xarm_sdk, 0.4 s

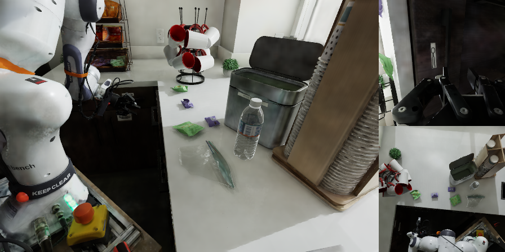R 502 266 -79, 61 -59 -53, -38 36 -85, 40. Camera -58 -498 411, 68 49 -54, 60 -80 2
arm.set_servo_cartesian([501.8, 266.0, -78.7, -121.7, -0.4, -133.6])
arm.set_gripper_position(384)

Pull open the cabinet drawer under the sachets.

arm.set_servo_cartesian([507.9, 265.4, -73.5, -120.1, 0.1, -133.3])
arm.set_gripper_position(383)
